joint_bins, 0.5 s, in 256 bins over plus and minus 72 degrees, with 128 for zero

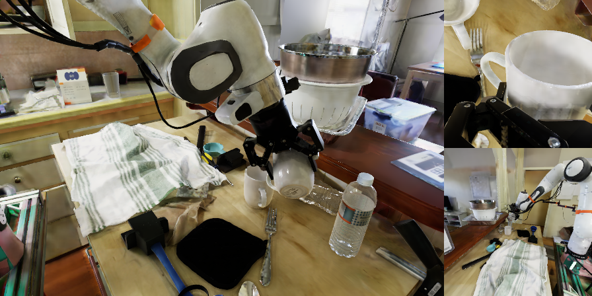R joints -25 9 3 -126 -17 162 127, 618 -238 184, 40 -23 -89, 63 -64 45, 81. Camera 264 -596 495, 40 78 -47, 90 -44 3

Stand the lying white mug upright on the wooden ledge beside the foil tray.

118 137 141 136 161 148 122 122
